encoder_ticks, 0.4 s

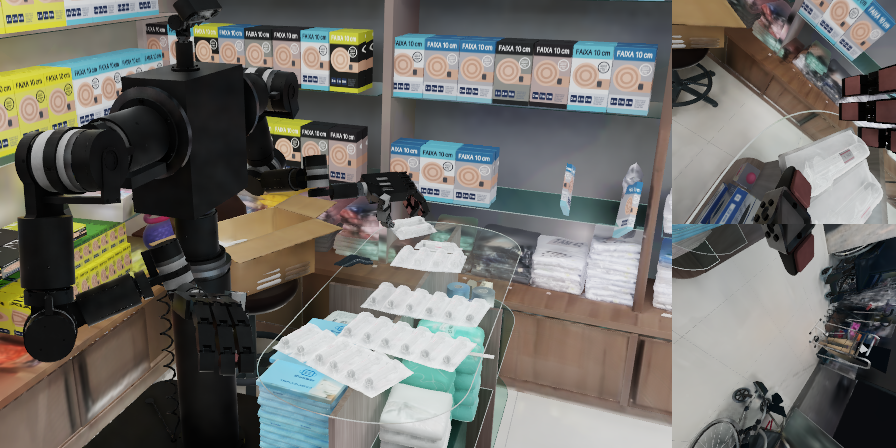R joints 96 -76 -131 -110 -91 87 62, 357 -491 108, 94 -3 -35, -2 -100 3, 117, tips -37 84 167, 68 210 227, 66 238 202, 64 257 170. L joints 92 63 98 112 53 -58 131, 386 638 42, 74 -11 -66, -11 -99 5, 83, tips -33 -94 159, 14 -193 196, -13 -204 163, -13 -221 132. Camera 995 -1610 873, -32 88 -34, 94 35 0
3136,1179,554,796,1016,3034,2753,117,-37,84,167,68,210,227,66,238,202,64,257,170,3094,2769,3166,3323,2650,1387,3541,83,-33,-94,159,14,-193,196,-13,-204,163,-13,-221,132

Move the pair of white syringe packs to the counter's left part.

3136,1179,554,796,1016,3034,2753,117,-37,84,167,68,210,227,65,238,202,64,257,170,3096,2773,3177,3295,2674,1396,3511,82,-33,-94,159,14,-193,196,-13,-204,163,-13,-221,132
